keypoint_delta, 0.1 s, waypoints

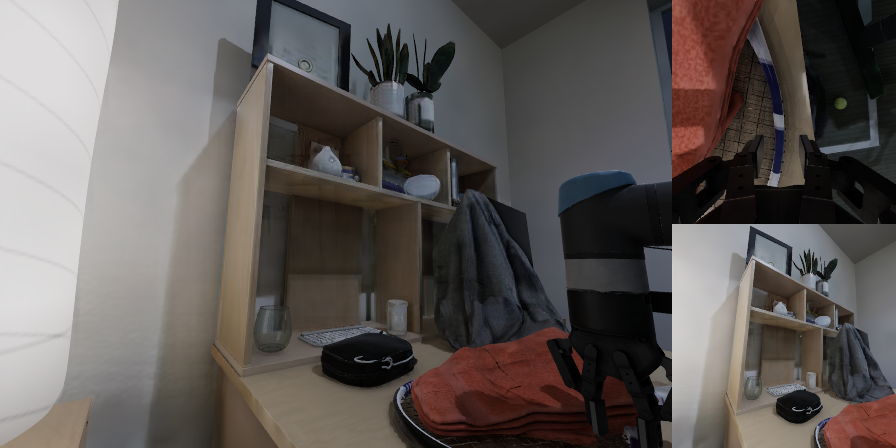R 343 176 353, 0 100 -1, 43 -1 -90, 32. Camera 239, -1 -15 99, 100 -3 0

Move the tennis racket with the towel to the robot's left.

R496469502497500503501499495
